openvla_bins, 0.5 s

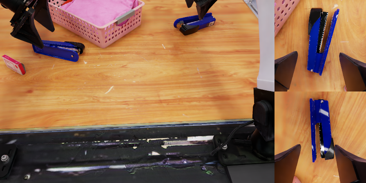R 198 -274 747, 39 39 83, 40 75 -53, 68. L -266 -167 659, 72 51 47, -6 72 -69, 81. Camera 437, 0 -68 -74

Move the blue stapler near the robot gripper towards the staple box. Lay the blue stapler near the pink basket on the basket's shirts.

134 143 143 128 128 128 194 137 142 140 128 126 128 235
